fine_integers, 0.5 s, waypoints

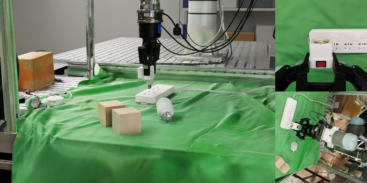R 540 -67 111, 0 -1 -100, -20 -98 1, 45. Camera 274 1268 346, 22 -95 -22, -97 -22 0
54036,-6671,11121,31190,-3122,8,4453

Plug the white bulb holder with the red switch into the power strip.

54026,-6586,10374,31194,-3154,-6,408
